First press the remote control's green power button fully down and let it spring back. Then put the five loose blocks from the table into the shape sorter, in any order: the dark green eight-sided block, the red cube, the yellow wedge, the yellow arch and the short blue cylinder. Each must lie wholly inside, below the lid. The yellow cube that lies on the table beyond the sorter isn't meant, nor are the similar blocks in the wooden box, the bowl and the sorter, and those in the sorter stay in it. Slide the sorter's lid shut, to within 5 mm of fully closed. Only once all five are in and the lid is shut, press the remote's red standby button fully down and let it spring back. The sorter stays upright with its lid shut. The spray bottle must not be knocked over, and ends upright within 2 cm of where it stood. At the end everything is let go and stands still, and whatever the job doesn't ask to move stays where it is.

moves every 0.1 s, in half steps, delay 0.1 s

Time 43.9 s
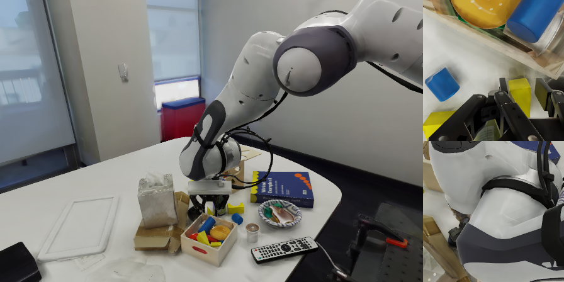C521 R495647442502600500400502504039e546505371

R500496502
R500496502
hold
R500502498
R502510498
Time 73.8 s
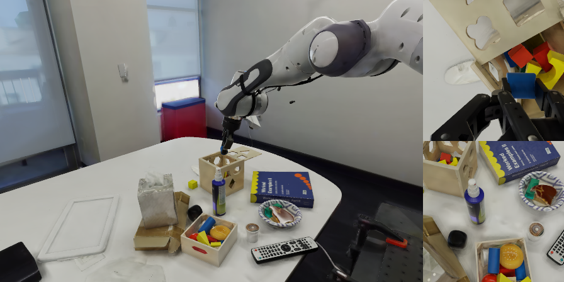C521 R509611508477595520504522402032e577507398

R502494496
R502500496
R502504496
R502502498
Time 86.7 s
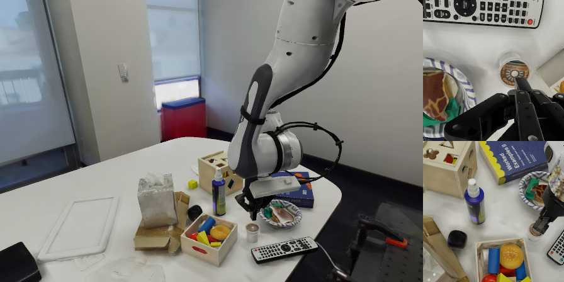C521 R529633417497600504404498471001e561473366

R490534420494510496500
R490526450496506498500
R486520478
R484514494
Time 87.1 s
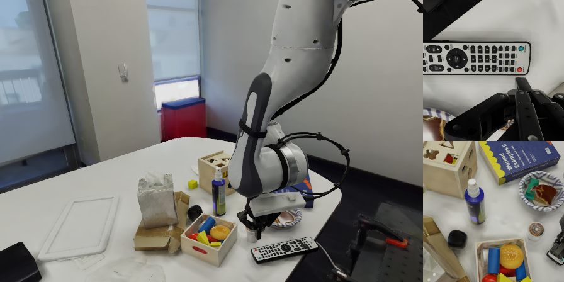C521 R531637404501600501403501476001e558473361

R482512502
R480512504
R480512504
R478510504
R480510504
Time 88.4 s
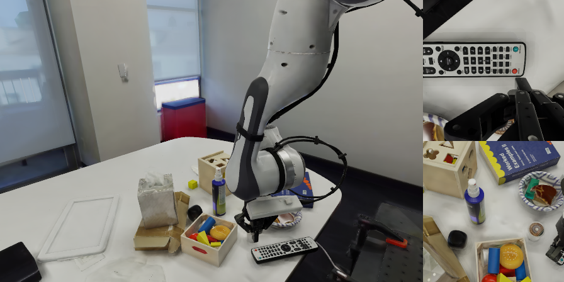C521 R528639404500600500403500477001e557475363

R502496498
R502496498
R502496500
R502496500
R502496500
R502496500
R502496500
R502496500
R502496500
R502496500
R502502498
R500508498
R500512498
R500518496
R500524496
R500526496
R498530498
R496534500
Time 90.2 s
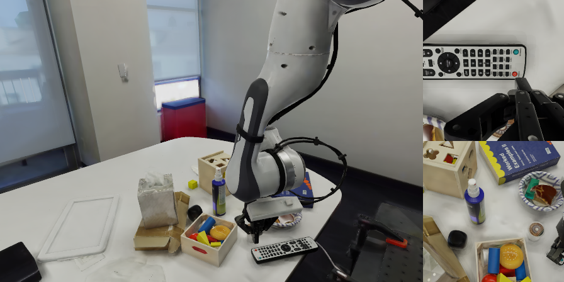C521 R529640403500600500403500476001e557476363

R494532502
R492534504
R492536506
R492534506
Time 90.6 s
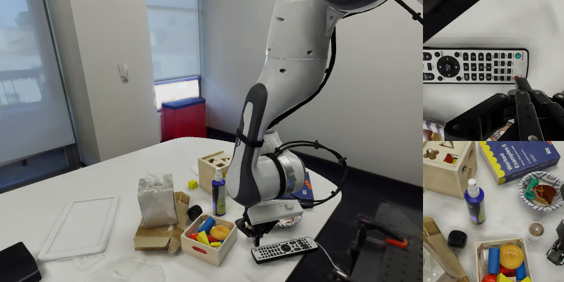C521 R529642402501600500403501475001e556477364

R492536506
R492536506
R492536504
R492536504
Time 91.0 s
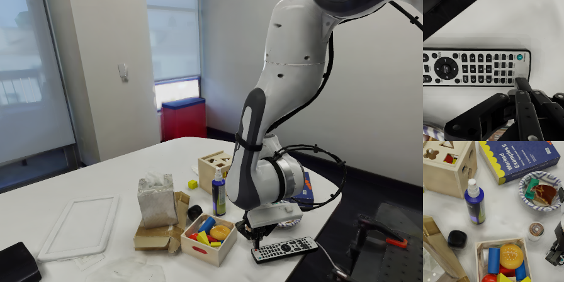C521 R529644403501600500403501475001e555480365

R492536504
R492536504
R492536504
R492538504
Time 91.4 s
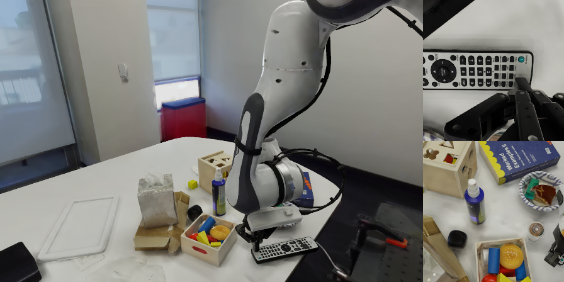C521 R529647403501600500403501475001e554482366

R492536504
R492542504
R492548504
R492550504
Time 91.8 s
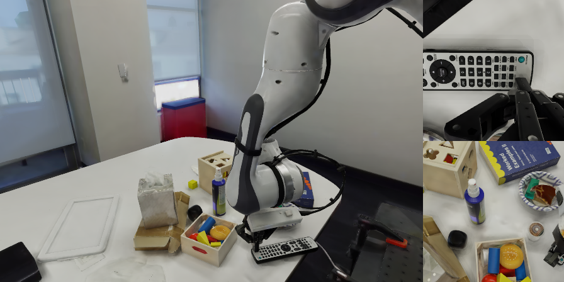C521 R529647403500600500403501475001e555482367

R500500500
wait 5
R504480496
R508456494
R508430492500500500515
R508410492500500500515
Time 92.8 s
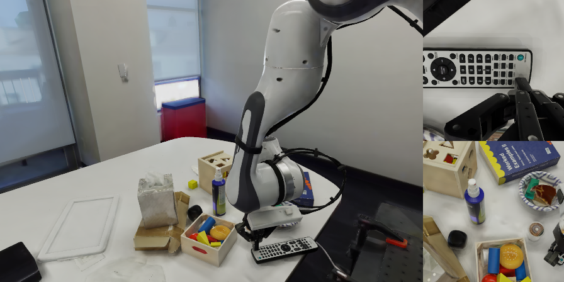C521 R529645403500600501403500476002e556480366

R506398488498500498530
R504394482496500498520
R504394480494500498534
R504394480494502498527
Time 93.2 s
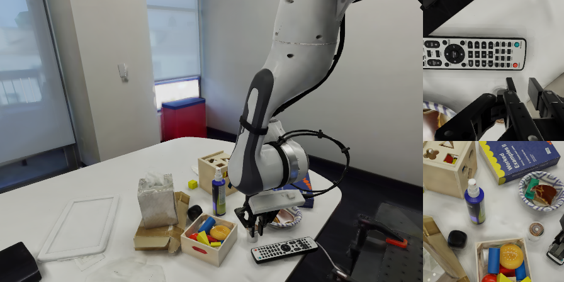C521 R529633405499600502403500474027e560471360

R504406484494502498528
R500418486496504498519
R500446486496504498510
R502468486
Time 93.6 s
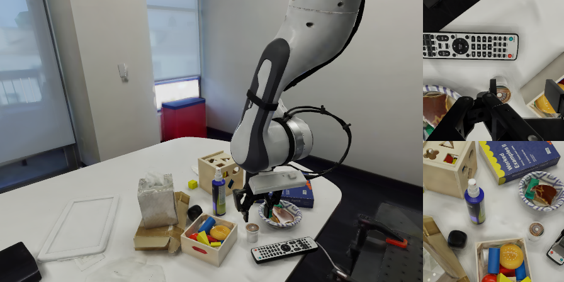C521 R528620405499600502403500474060e565462353

R504486486
R504494488
R502496490
R500494492
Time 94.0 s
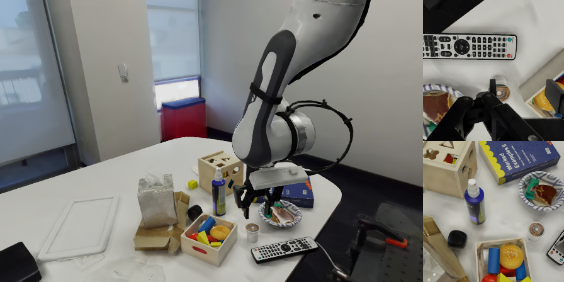C521 R529618404499600502403500475061e567460351

R498494492
R498494496
R498496498
hold
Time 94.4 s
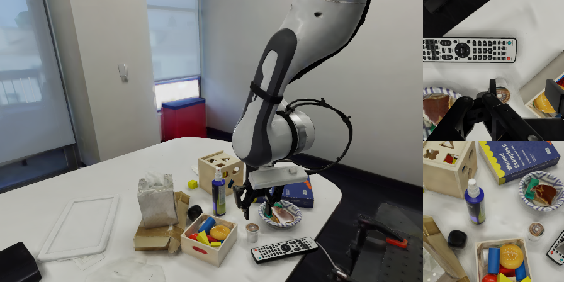C521 R529617403500600500403500476061e567459350

hold
hold
hold
hold
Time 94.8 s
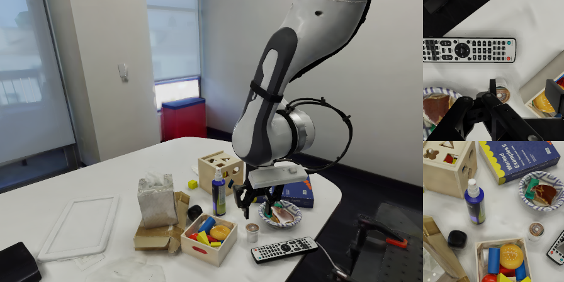C521 R529617403500600500403500476061e567459350

hold
hold
hold
hold
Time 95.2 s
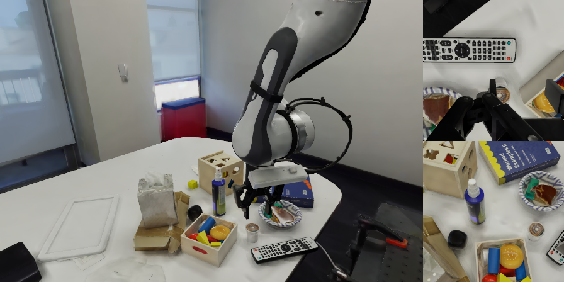C521 R529617403500600500403500476061e567459350

hold
hold
hold
hold
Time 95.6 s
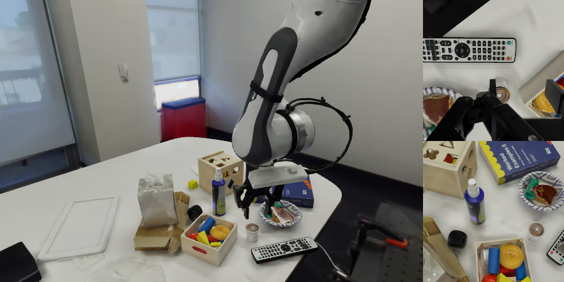C521 R529617403500600500403500476061e567459350

done
